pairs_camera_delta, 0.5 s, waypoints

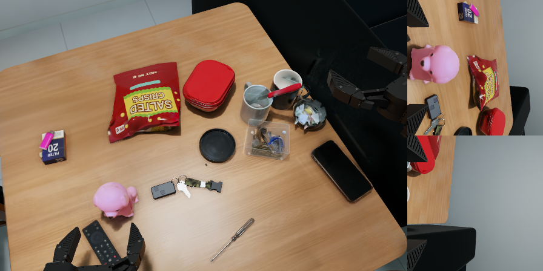R 295 -160 646, -51 -62 60, 85 -47 23, 108. L -203 185 648, -6 -54 84, 100 -7 3, 108. Camera 777, 0 -43 -90

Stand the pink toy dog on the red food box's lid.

L: position x=-5 y=-18 z=+5 rotation rx=-2.8 ry=+0.4 rz=+0.8
